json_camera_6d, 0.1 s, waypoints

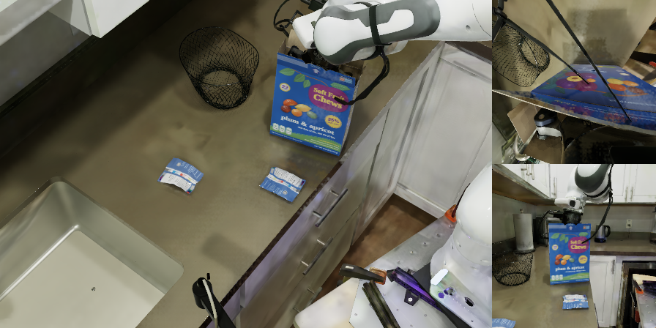R 128 -151 1426, -26 59 77, 89 45 -4, 58. Camera 1202, 0 -58 -81
{"arm": {"position": [0.128, -0.151, 1.426], "rotation": [0.366, -0.675, 0.641, 0.893, 0.448, -0.038], "gripper": 0.058}}

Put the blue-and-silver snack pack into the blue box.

{"arm": {"position": [0.126, -0.146, 1.427], "rotation": [0.359, -0.689, 0.629, 0.890, 0.456, -0.008], "gripper": 0.068}}
